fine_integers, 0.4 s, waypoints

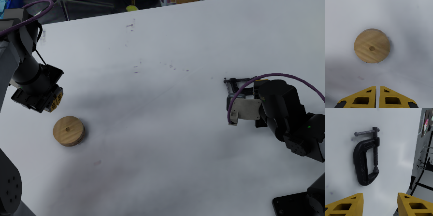R 289 -239 84, 80 -8 -59, 59 -4 81, 32. L 322 265 150, -1 -8 -100, 79 -61 4, 0. Camera -59 79 806, 44 -8 -90, -19 -98 0
28940,-23916,8438,17070,15805,7856,3152,32170,26545,14970,27573,13601,-629,0

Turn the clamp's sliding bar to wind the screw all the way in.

28925,-23973,8677,17065,15708,7949,3170,32180,26542,14948,27577,13605,-642,0
